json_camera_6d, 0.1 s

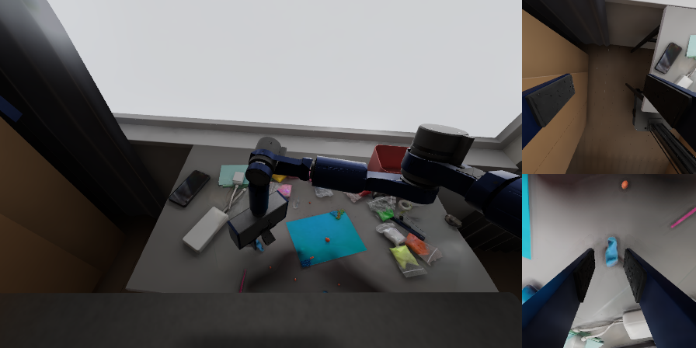R -6 201 644, 0 66 75, -80 45 -40, 35. L -597 -133 474, -1 51 86, 100 1 0, 86. Base. Head 0 49. Camera 646, 0 -66 -75
{"right": {"position": [-0.006, 0.201, 0.644], "rotation": [0.602, 0.603, -0.524, -0.798, 0.451, -0.399], "gripper": 0.035}, "left": {"position": [-0.597, -0.133, 0.474], "rotation": [0.006, -0.860, 0.511, 1.000, 0.008, 0.002], "gripper": 0.086}, "base": [0.000, 0.000, 0.000], "head": [0.000, 0.848]}

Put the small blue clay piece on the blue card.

{"right": {"position": [-0.006, 0.206, 0.649], "rotation": [0.602, 0.603, -0.524, -0.798, 0.451, -0.399], "gripper": 0.035}, "left": {"position": [-0.597, -0.133, 0.474], "rotation": [0.006, -0.860, 0.510, 1.000, 0.008, 0.003], "gripper": 0.086}, "base": [0.000, 0.000, 0.000], "head": [0.000, 0.846]}
